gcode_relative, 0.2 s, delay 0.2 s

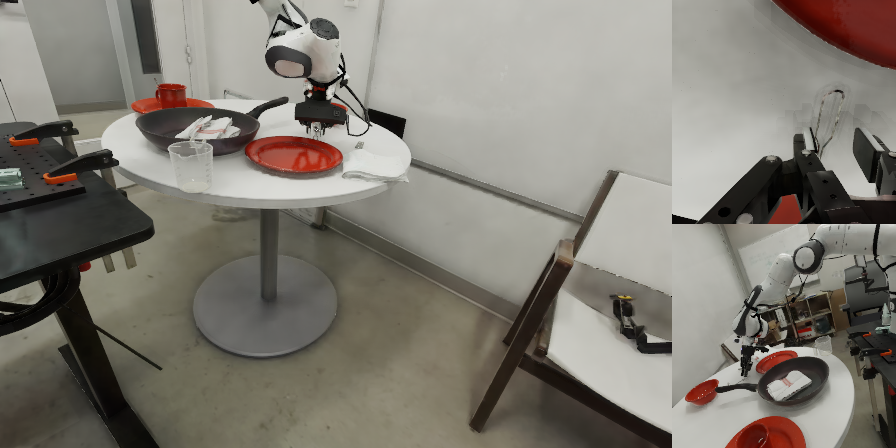R 805 -63 27, 39 35 -85, -66 75 0, 34. Camera 15 -763 336, 69 50 -52, 64 -76 11

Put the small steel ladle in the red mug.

G91 G1 X0.2 Y0.2 Z-2.7 A0.0 B0.0 C0.0 S34.5
